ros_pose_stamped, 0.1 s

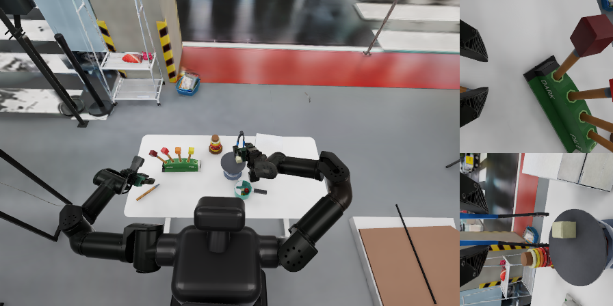R 581 -93 290, 77 23 -59, -28 96 1, 41. L 484 423 65, 48 -25 -84, -47 -88 0, 37. Camera -169 -22 1339, 55 -1 -83, 1 -100 2
right_pose: {position: {x: 0.5815, y: -0.0934, z: 0.2896}, orientation: {x: -0.124, y: 0.884, z: 0.067, w: 0.445}}
right_gripper: {position: 0.0413}
left_pose: {position: {x: 0.4845, y: 0.4230, z: 0.0649}, orientation: {x: 0.932, y: -0.230, z: 0.272, w: 0.068}}
left_gripper: {position: 0.0368}

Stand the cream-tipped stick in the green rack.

right_pose: {position: {x: 0.5816, y: -0.0934, z: 0.2897}, orientation: {x: -0.124, y: 0.884, z: 0.067, w: 0.445}}
right_gripper: {position: 0.0404}
left_pose: {position: {x: 0.4763, y: 0.4256, z: 0.0730}, orientation: {x: 0.936, y: -0.273, z: 0.214, w: 0.055}}
left_gripper: {position: 0.0422}
